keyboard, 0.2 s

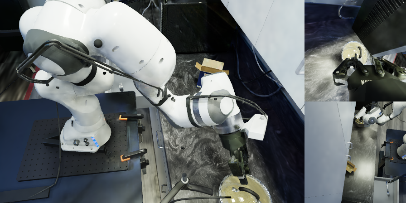R 298 678 280, 35 72 -60, -52 -38 -76, 50. Camera 869, 0 75 66, 100 0 0

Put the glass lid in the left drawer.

-
